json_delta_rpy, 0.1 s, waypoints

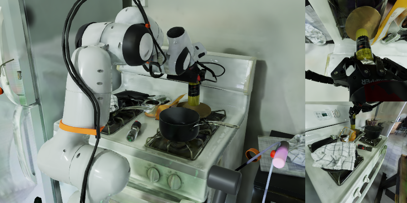R 772 -37 191, 64 -5 -77, 6 100 -1, 56. Camera -484 -442 656, 82 41 -40, 44 -90 -1

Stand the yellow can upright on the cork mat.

{"arm": {"position": {"x": 0.8, "y": 0.0, "z": -13.0}, "rotation": {"roll": 0.8, "pitch": -0.3, "yaw": 0.3}, "grip": 0.18}}
